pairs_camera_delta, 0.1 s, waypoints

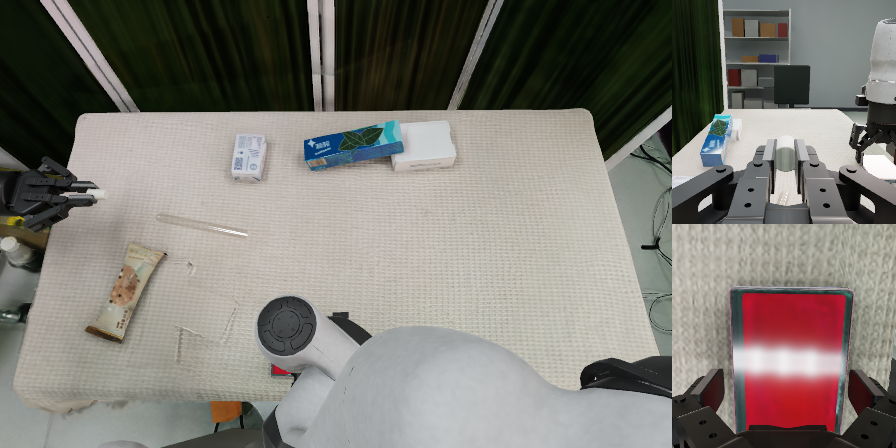R -59 234 809, -1 37 93, 0 93 -37, 85. L -413 -49 728, 100 0 0, 0 93 -38, 13. Camera 859, 1 -37 -93

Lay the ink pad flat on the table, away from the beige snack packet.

R: position x=+2 y=+4 z=+2 rotation rx=-0.1 ry=+0.0 rz=+0.4 grip=+1 | L: position x=+0 y=+0 z=+0 rotation rx=-0.1 ry=+0.3 rz=+0.0 grip=-9
